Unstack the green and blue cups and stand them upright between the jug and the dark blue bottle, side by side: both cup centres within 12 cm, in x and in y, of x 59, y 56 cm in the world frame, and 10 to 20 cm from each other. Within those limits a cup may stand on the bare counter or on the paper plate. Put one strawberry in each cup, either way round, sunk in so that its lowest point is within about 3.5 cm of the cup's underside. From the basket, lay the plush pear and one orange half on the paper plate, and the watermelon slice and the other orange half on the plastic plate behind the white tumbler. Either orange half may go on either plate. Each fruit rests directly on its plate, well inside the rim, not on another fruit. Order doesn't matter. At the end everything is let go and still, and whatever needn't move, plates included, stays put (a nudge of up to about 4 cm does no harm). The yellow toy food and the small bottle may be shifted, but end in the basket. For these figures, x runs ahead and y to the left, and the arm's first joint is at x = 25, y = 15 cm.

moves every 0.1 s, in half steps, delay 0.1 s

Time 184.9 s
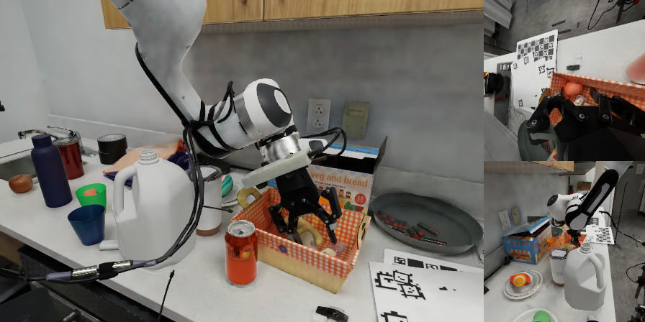C521 R539593364530582451419549532067e447469331

R524558484
R522554485
R522554485
R517542489
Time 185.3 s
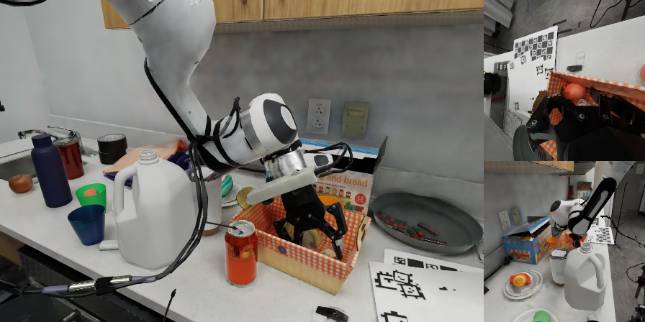C521 R542599360531581451419550531067e450471332

R513532495
R509522501
R506516504
R506514504
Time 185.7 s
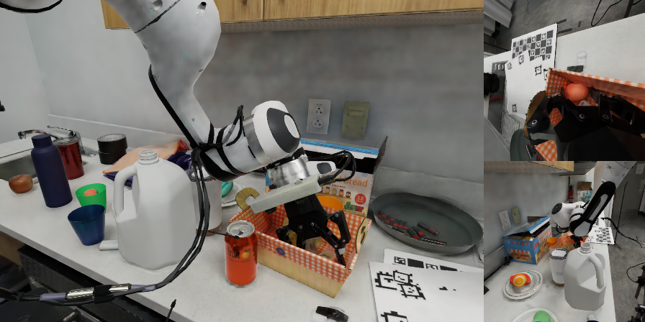C521 R543602359531581451419549531067e451473333

R506514504
R506512504
R503508503
R502504504503500501460
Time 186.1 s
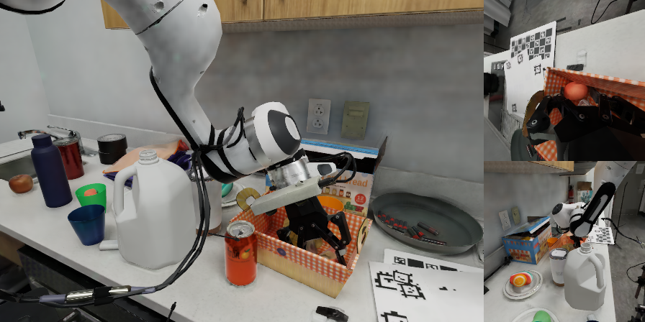C521 R543603359531582452419550532067e451473333

R499500503501500502460
R499498503500500500460
R498498505500498500460
R498498505500498500460
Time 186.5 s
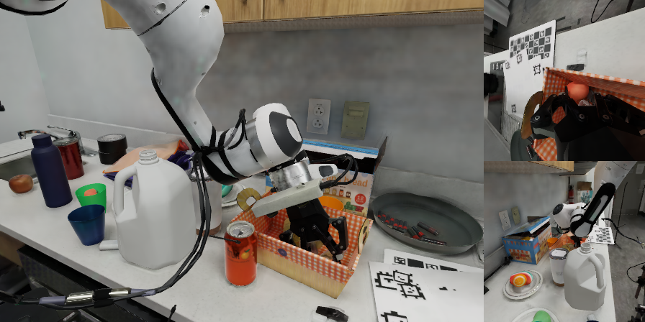C521 R544603359531582452419549533048e452474333

R498498505500500500460
R499498503500500500460
hold
hold
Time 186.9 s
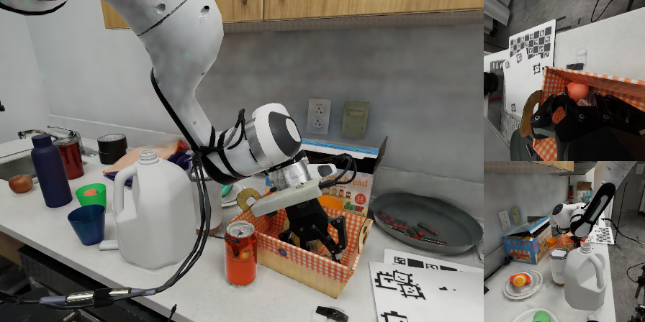C521 R543603360531582452419549532048e452473332

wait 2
R501488502
R501478502
R501468502
R499460498
R496442495
R492426492
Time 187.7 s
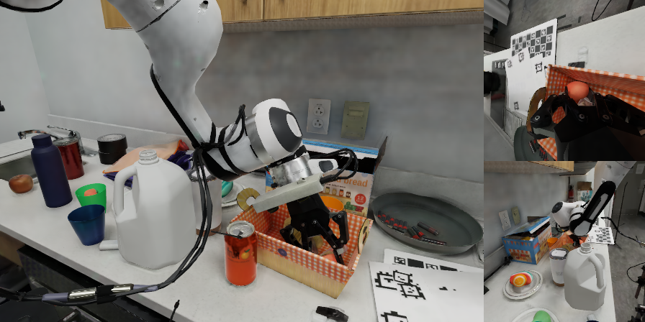C521 R545601361532582453420550533048e451472332

R492410490
R488400492498498505490
R485426491498498505490
R483454490499498507490
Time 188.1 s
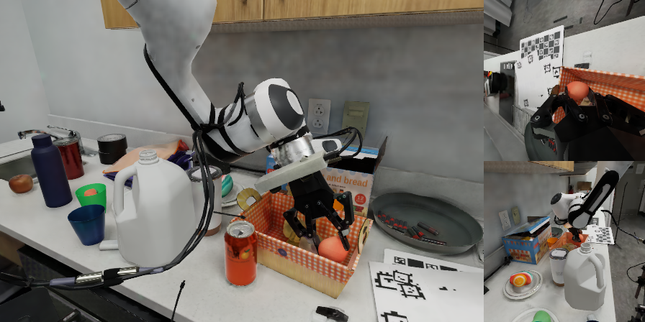C521 R546588361534582453421551533048e449468329

R479482487497500508490
R477498486497500508490
R477502486497500508490
R479502487497500508490
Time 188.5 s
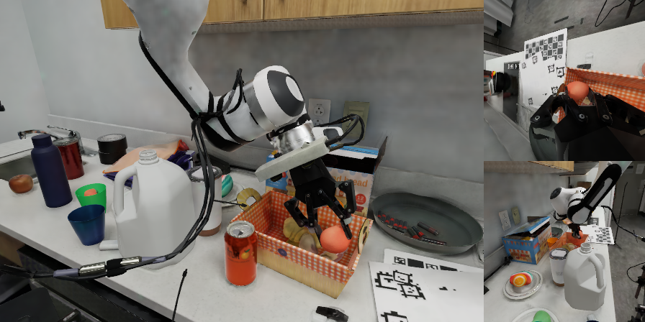C521 R546585361533582453421551533048e448466327

R483500490499500507490
R487496495
R490494497
R495494498
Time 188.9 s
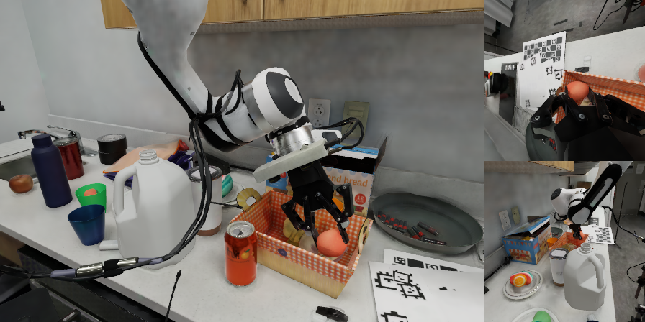C521 R544586360531582452419549532048e447466327

R497496499
hold
hold
hold
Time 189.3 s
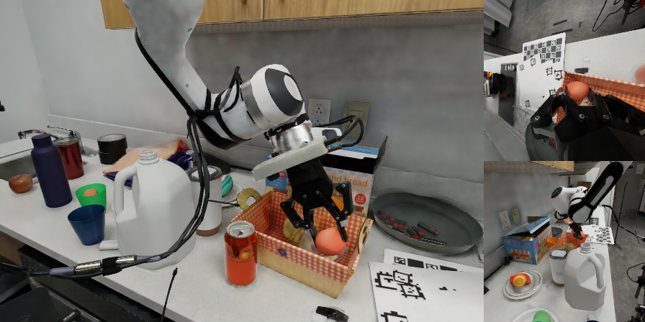C521 R543585359531583453419549532048e446464326

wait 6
R468478522506494493490
R433456543513486488490
R401430560521484489490
R381410564529482490490
R375400558533484495490
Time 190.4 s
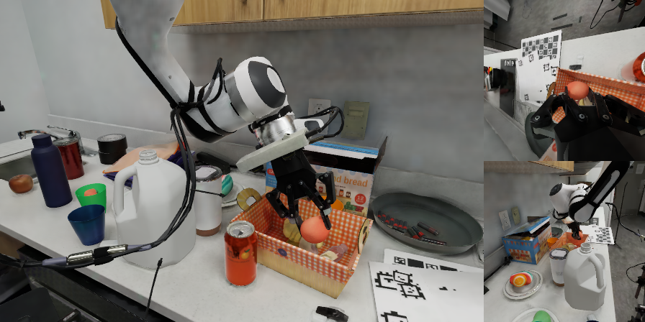C521 R535581367534584458418549531048e441460324

R376398551535484496490
R376402546536486498490
R375406547538486502490
R373410550538488502490
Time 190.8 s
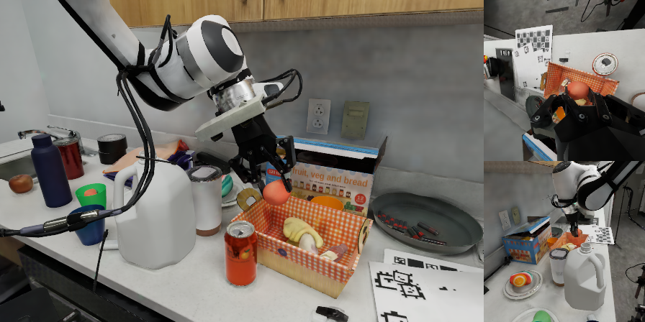C521 R515564378538590477415544531048e428449310

R375410554538488502490
R387422546533488502490
R402436540529490501490
R415446535527492502490
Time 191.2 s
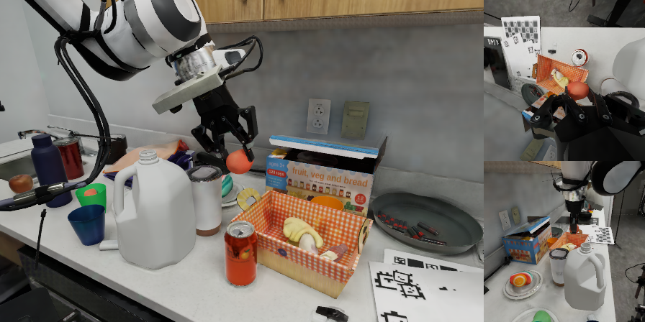C521 R500553386537592492413538531048e419444299

R439464525520494502490
R440468527518496501490
R434468529516496502490
R425464537518496501490
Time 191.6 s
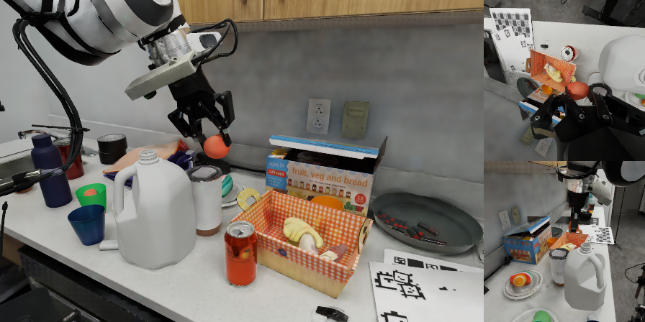C521 R489547390536593501411534531048e414442291

R439468531515498500490
R436470528512500502490
R432472528508502503490
R422472530506502504490
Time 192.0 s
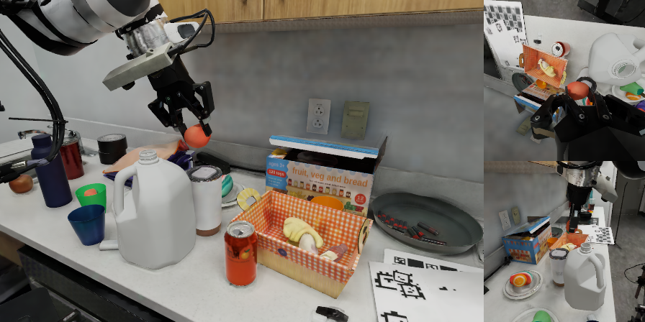C521 R478543395535593507410531530048e411442287

R436476524
R434474525502504504490
R431474526502504504490
R422472532502504504490
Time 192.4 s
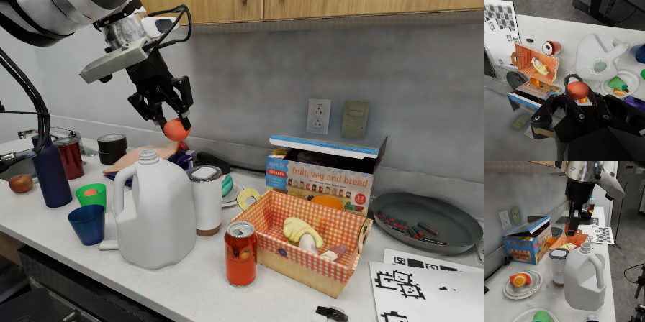C521 R467541399533594509409529530048e409442286

R439474530
R435476531502504504490
R433478532502504504490
R424478536500506506490
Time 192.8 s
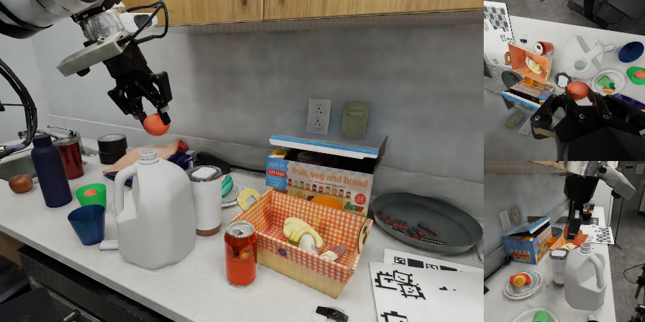C521 R455538402531595509408527530048e408442285

R438480532502506504490
R435490531500504504490
R432500528500504504490
R422510530500504506490
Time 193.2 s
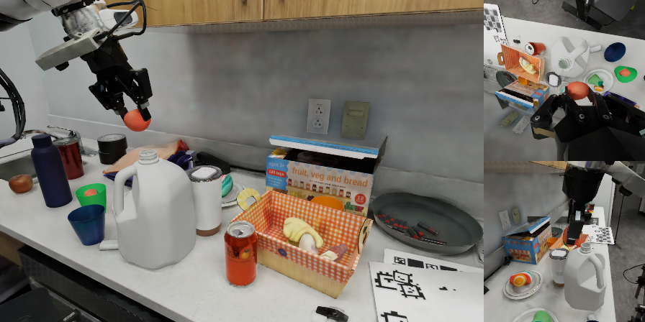C521 R444537405528595510408524530048e407442285

R438510528500506504490
R440526522499504509490
R442540517498502512490
R436554513499502513490
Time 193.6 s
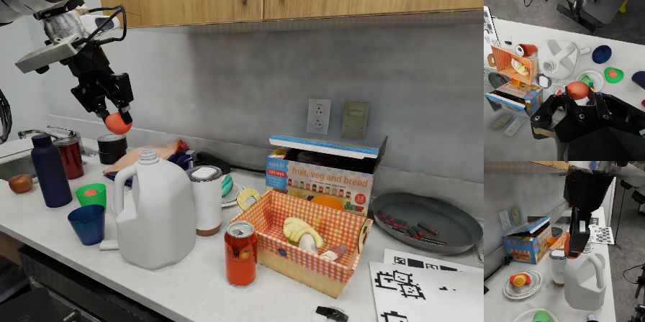C521 R433540407525596509407521529048e406442286

R451548512500502511490
R456558507502502510490
R458566502503500512490
R455578497503500514490
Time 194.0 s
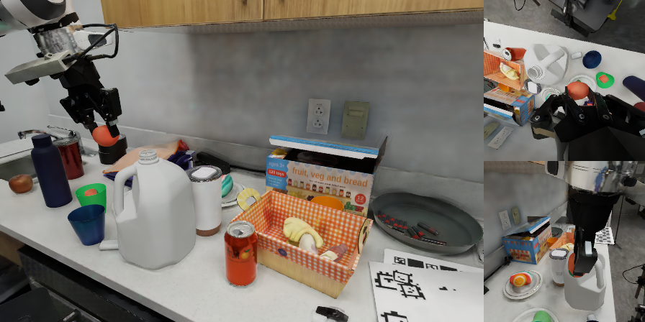C521 R425547406519598507405517528048e406442289

R465566499502500510490
R466568497502500510490
R464572497503500512490
R459580495503498514490
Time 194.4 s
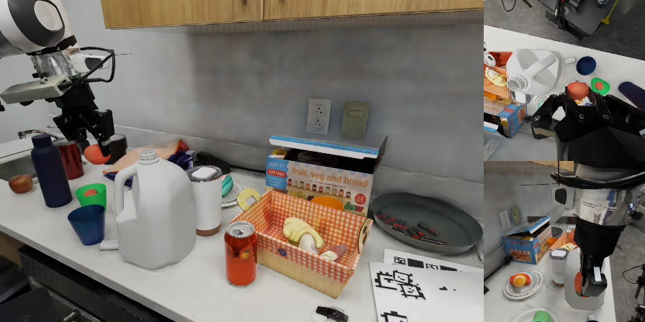C521 R419557404514599506404512527048e407442292

R467566498504498509490
R468570496502496510490
R466572497503496512490
R462580496503496512490
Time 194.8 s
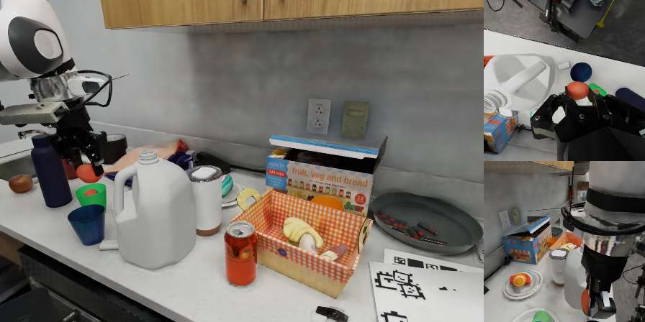C521 R413569401508600506404506526048e407443296

R470568500502498510490
R475566502503498507490
R482558508503498507490
R487550510505498507490
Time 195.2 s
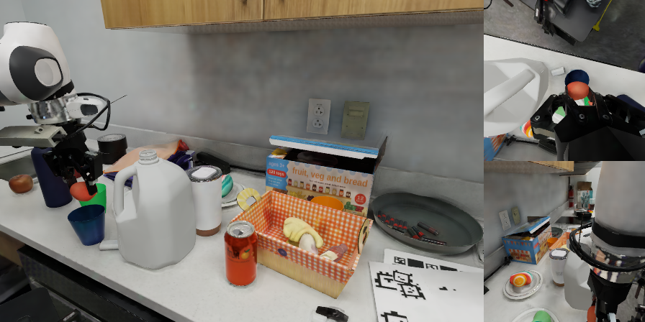C521 R409579399504600505403502525048e408444301

R489544511504498505490
R492540512
R492534512
R495524513
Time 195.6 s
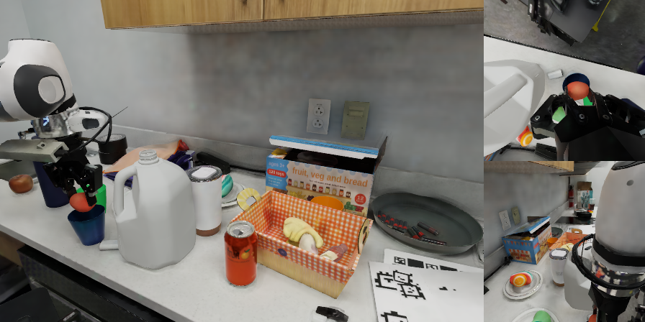C521 R408584398502600505403501525048e409445305

R497522514
R499520513
R499522513
R499524513
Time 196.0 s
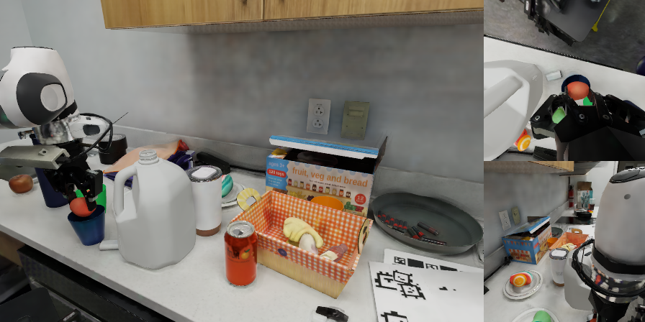C521 R407587398501600505403500525048e409445307

R501524513
R501518513
R503512514
R503508514
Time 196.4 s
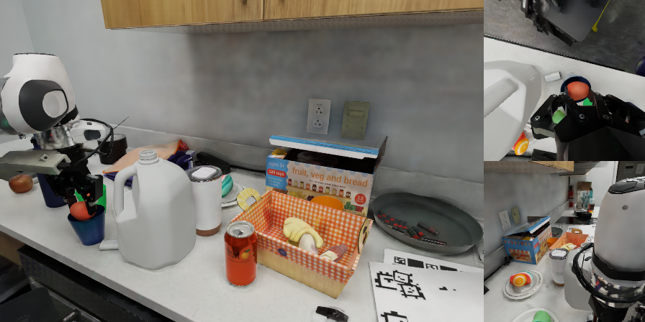C521 R407590398501600505403499525048e410446309

R503504514
R503504514
R503504514
R505504511
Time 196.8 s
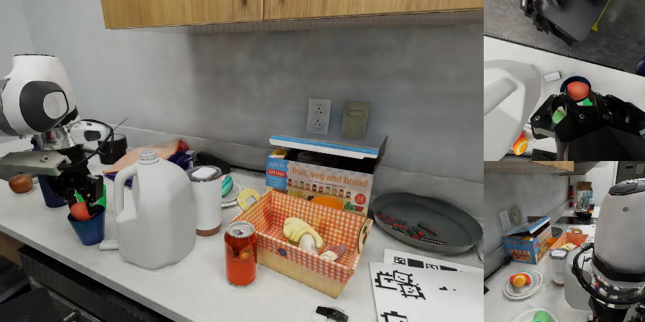C521 R407590399501600506403499524048e410446310

R503504507
R504502505
R504500505
R503498503
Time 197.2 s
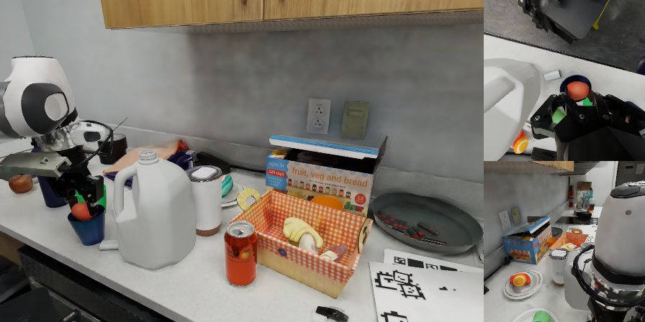C521 R407591399502600507403500524048e410446310

R503498503
R502498504
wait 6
R499500498498500501515
R499500498498500501515
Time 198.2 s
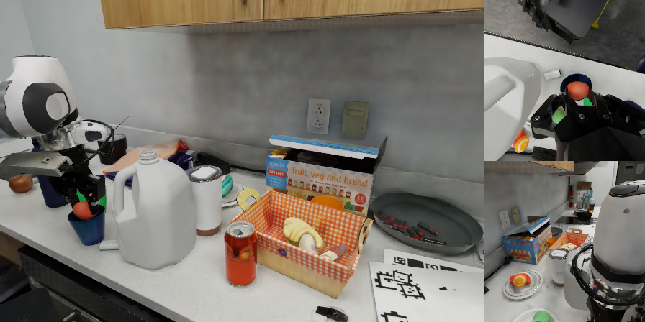C521 R407591400502600508403500525048e410446311

R499500498498500501515
R499500498500500500509
hold
hold
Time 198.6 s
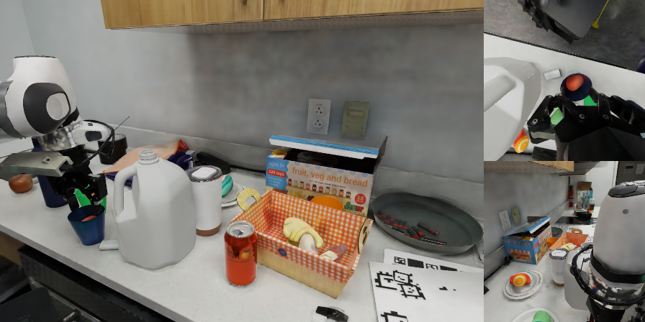C521 R407591400502600508403500525062e410446311

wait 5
R499488498
R499478498
R499454498
R499430498
R499400498500500504526
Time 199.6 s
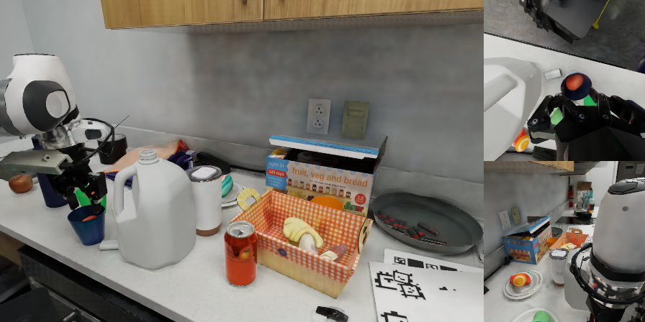C521 R407589400502600507403500525062e410446309

R498380496500498511526
R496368495500498515523
R498364494501498517514
R498400494501498513505
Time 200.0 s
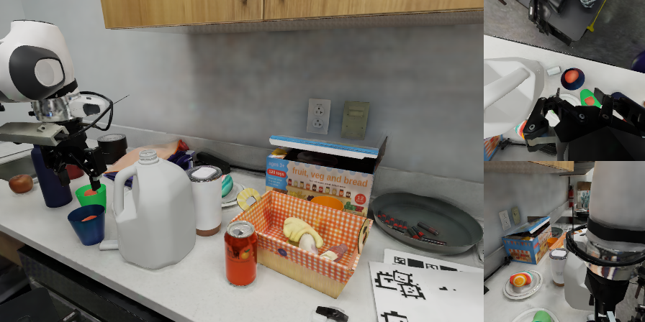C521 R407574401498600506403497526085e408443299

R500440494502498510500
R498476494500498506500
R496494495500498504500
R497500497
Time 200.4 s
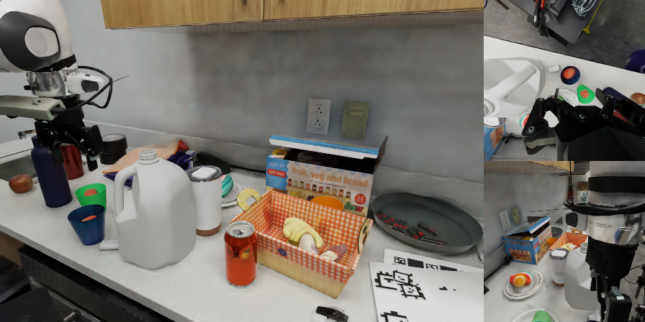C521 R407564400495600506404494526088e407442292

hold
hold
hold
hold
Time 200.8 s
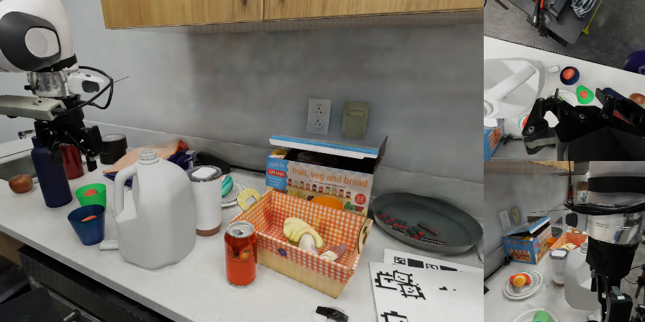C521 R407564400494600506403493525088e407442292

hold
hold
hold
hold
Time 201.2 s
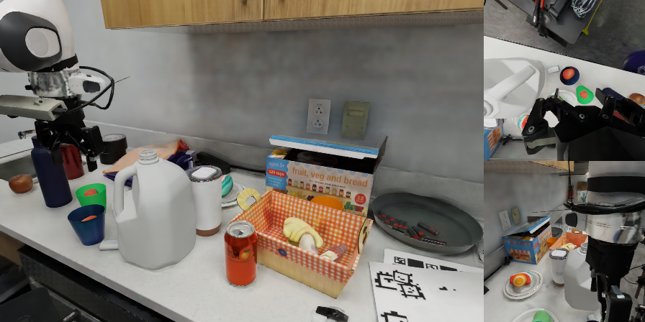C521 R407564400494600506403492525088e407442292

hold
hold
hold
hold
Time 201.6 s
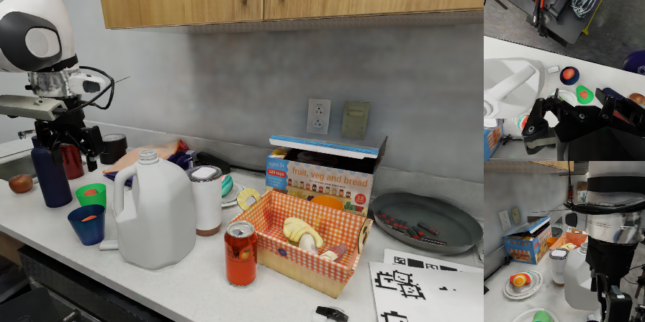C521 R407564400494600506403492525088e407442292

hold
hold
hold
hold
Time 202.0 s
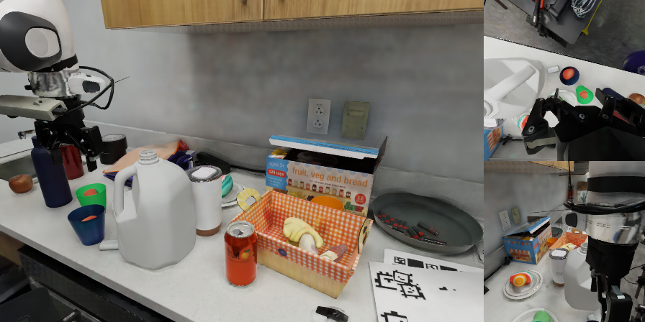C521 R407564400494600506403492525088e407442292

hold
hold
hold
hold
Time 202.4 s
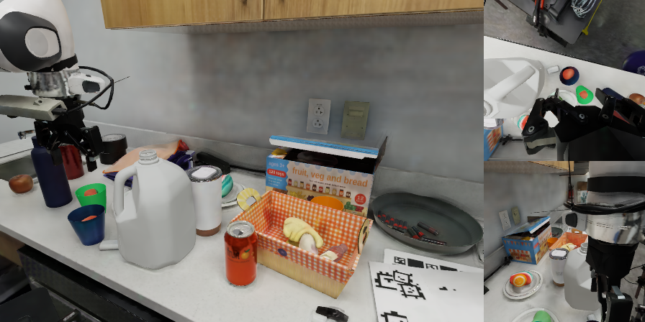C521 R407564400494600506403492525088e407442291

done
